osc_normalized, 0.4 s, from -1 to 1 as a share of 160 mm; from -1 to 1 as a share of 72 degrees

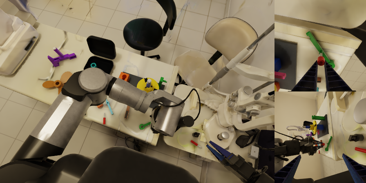R 241 -300 156, 53 79 -32, -6 -34 -94, 102. L 278 -50 53, 3 6 -100, -98 -20 -4, 18. Camera 163 0 786, 32 10 -94, 31 -95 0

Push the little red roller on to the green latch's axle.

[0.000, 0.000, 0.000, 0.000, 0.000, 0.000, -1.00, 0.000, 0.003, -0.029, 0.000, 0.000, 0.000, 1.00]
